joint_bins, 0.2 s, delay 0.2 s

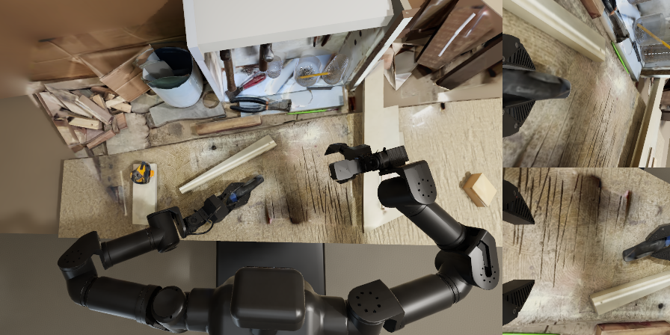R joints -46 -71 37 -127 -11 36 87, 399 -209 181, 1 36 -93, 96 26 11, 70. L joints 117 97 70 -138 55 5 16, 318 94 35, 53 -63 -58, -76 -64 0, 36. Camera 278 -17 1201, 11 7 -99, 1 -100 -7

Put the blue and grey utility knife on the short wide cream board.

128 128 128 128 128 128 128 166 124 123 131 121 132 134 127 1
